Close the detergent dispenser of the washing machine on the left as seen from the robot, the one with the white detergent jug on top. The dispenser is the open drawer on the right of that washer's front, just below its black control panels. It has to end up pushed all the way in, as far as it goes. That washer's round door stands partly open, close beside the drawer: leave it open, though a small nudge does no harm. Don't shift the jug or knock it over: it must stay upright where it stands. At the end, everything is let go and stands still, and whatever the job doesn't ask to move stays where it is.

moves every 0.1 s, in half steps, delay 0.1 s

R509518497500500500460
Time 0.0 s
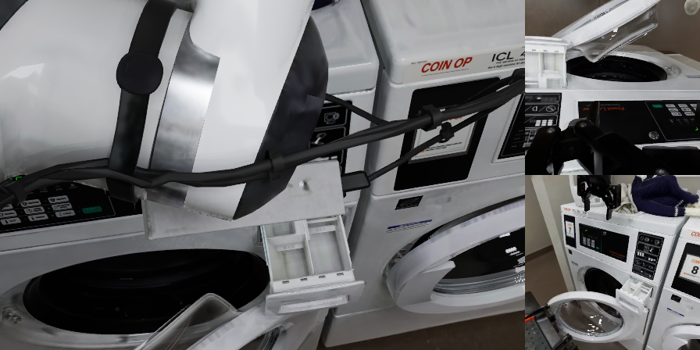C561 R481637319480598501405481476088e478560199

R516536496500500500460
R534570492503502497460
R550598491506502494460
R562624487510502490460
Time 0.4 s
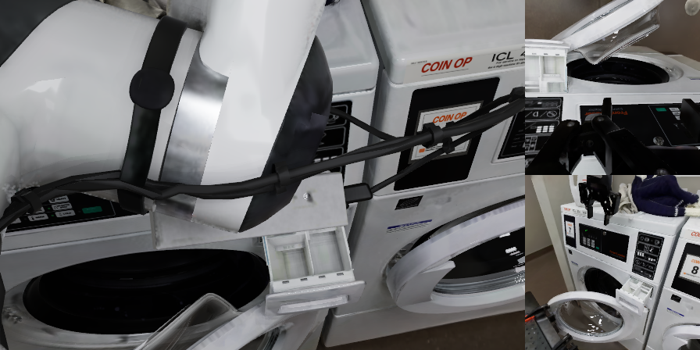C561 R483642318480598501404481477062e478560200

R570638483512502486460
R571642478514502483460
R571642478517504480460
R571640478519504479469
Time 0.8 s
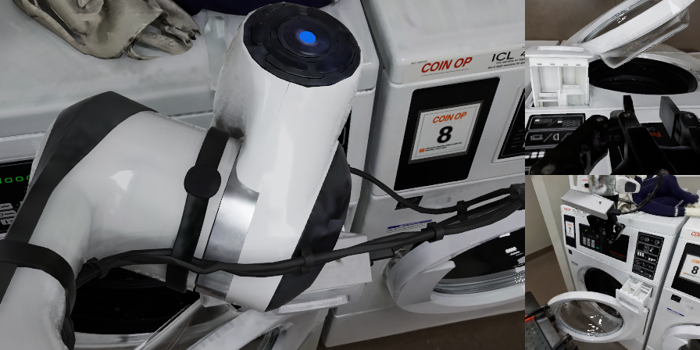C561 R493664317487599507403489480022e478560201

R570638477519504476478
R571638478517504478487
R570638480517504478500
R570634483516504482500
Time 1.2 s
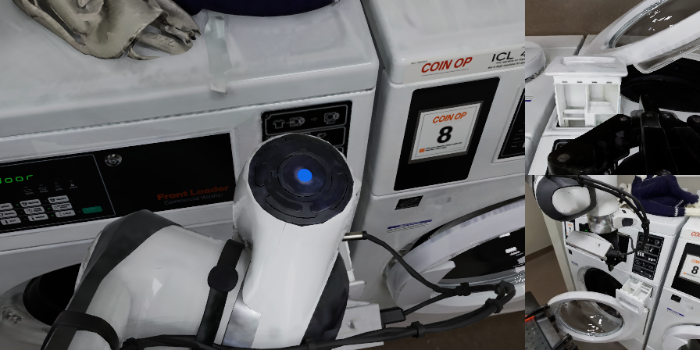C561 R503685314498599517401501483000e479560206

R568630484513502482500
R561618488509500486500
R557606492507500490500
R549592502504500493500
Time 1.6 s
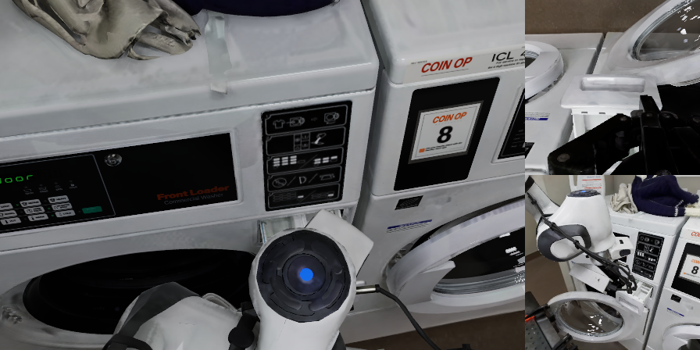C561 R511703311504597522401508486000e480562219

R544580511503498494500
R535568525503496494500
R531560540503496494500
R523544555506496494500
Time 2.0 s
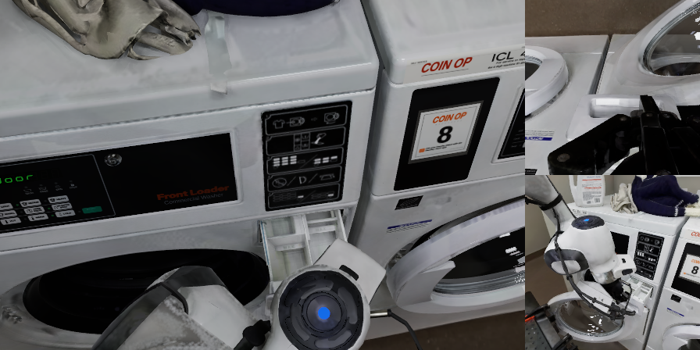C561 R515713311505597523401509486000e479565231

R519532565509496494500
R512518572511496495500
R507510574513498496500
R505504576514498497500
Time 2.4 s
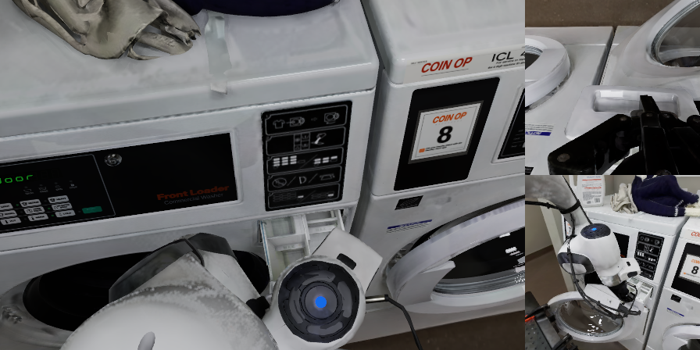C561 R516718319507596527402511485000e482570241

R502500579516498496500
R500498586517496495500
R499498596517496495500
R499498599518498496500
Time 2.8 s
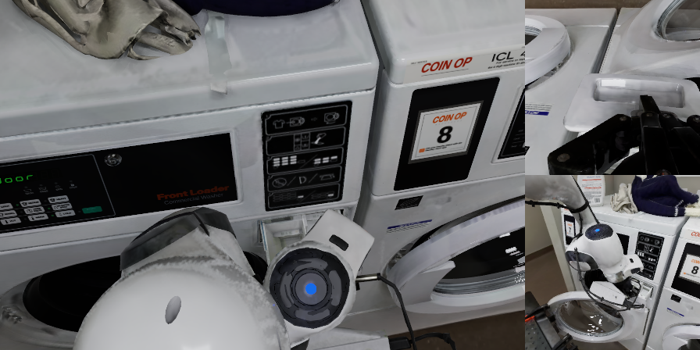C561 R515718329508594534402514485000e485573246

R499498599518498496500
R499498591517498497500
R502498582516498496500
R503498569511500497500
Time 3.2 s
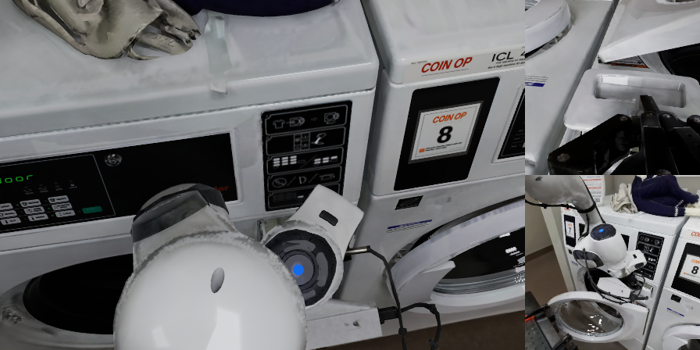C561 R513718339508591540402516485000e489576250

R503498561509500497500
R503498555
R502496551
R502496540
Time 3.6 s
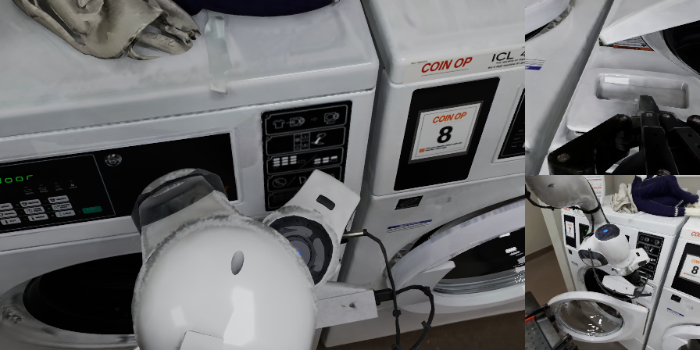C561 R513718345509590543402516485000e491578253

R502496528
R503496520
R504496516
R503496517
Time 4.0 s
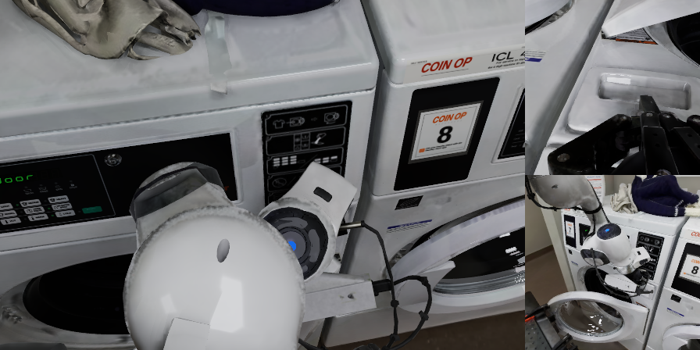C561 R513718347509590543403518485000e489579254

R501496516
R501496516
R498496516
R498496516
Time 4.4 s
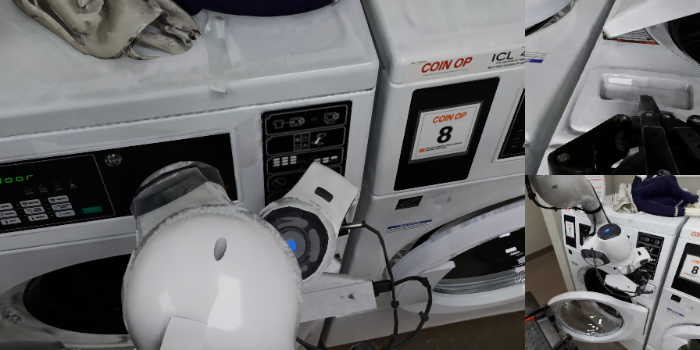C561 R513718348510590543403518486000e489579254

R498494516
R498494516
R498494516
R498494516
R501492499
R503488483
R506472458501498501540
R511456434501498499540
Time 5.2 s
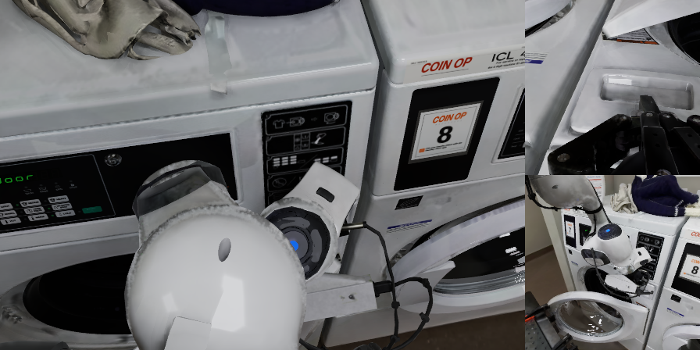C561 R513718348509590543402516487003e490579253

R514434414500496497540
R513416398499496496540
R507406398497496494540
R500404402496494496540
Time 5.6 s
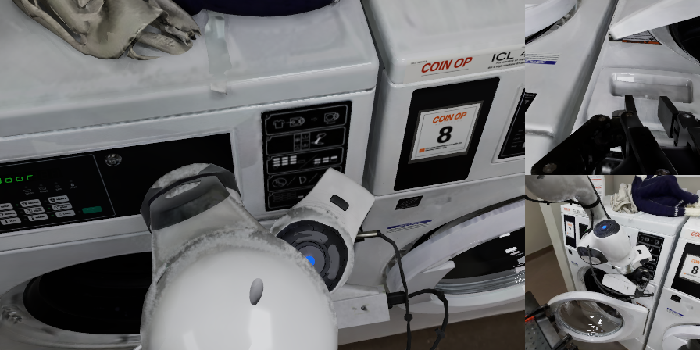C561 R517709342509589545402516488036e490574245

R494418414494496497540
R493434424496498499540
R491462433494498500534
R489484443494498500526
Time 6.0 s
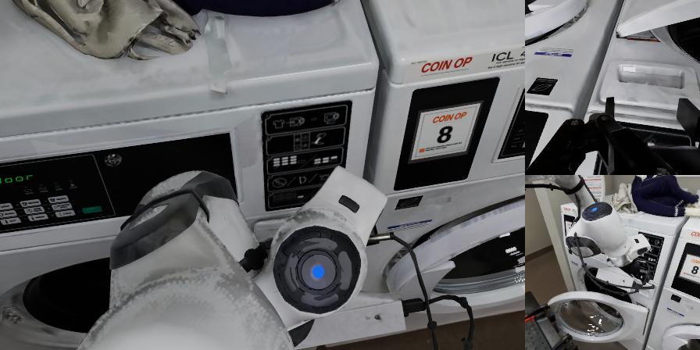C561 R517699337509588546403517486066e484567236

R492498452494500500518
R495504457494500500509
R495504460494500500500
R495504463
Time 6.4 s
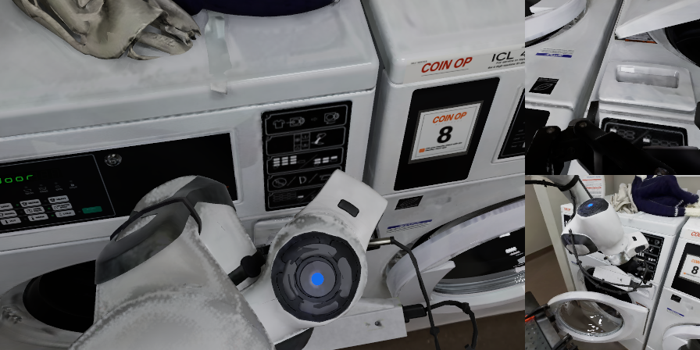C561 R517698334509589545402517486088e482565232

R496500467
R495496477
R496494487
R499496496
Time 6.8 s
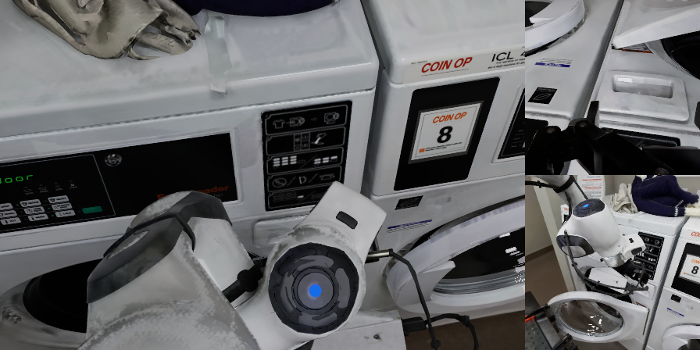C561 R516698330509590544403517486088e481565230

hold
R501502504
R503504506
R503504506
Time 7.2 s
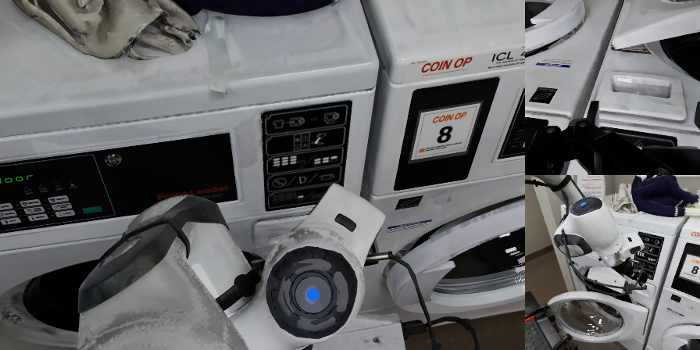C561 R516697330509590544403517485088e480564229

R503504506
R503504506
R503504506
R503504506
R503504506
R503504506
R503502506
R501502504
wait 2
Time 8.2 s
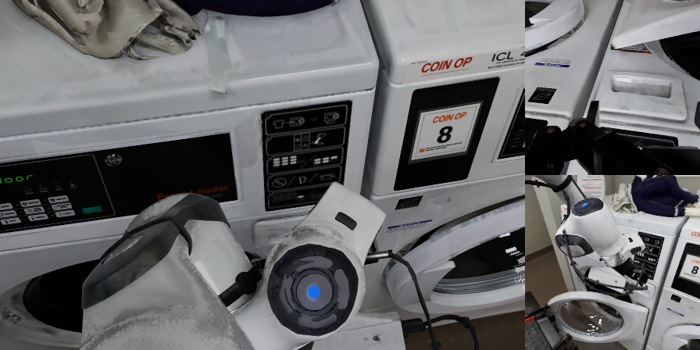C561 R516698330509590544402517486088e481565230

hold
hold
hold
hold
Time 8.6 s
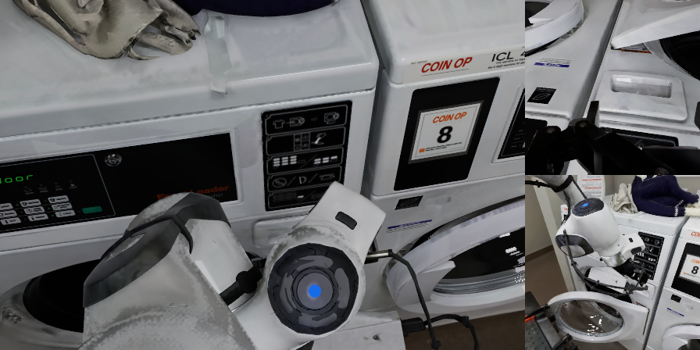C561 R516698330509590544402517486088e481565230

hold
hold
hold
hold
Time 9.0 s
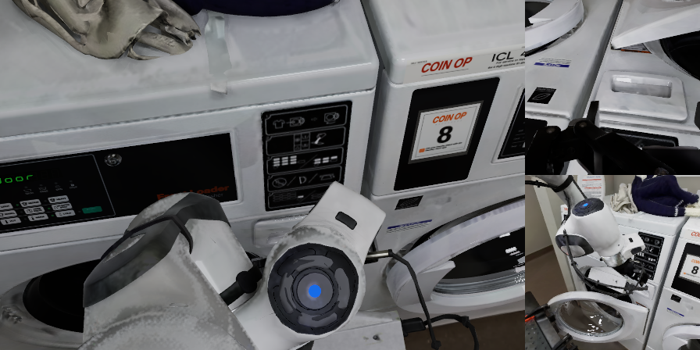C561 R516698330509590544402517486088e481565230

done
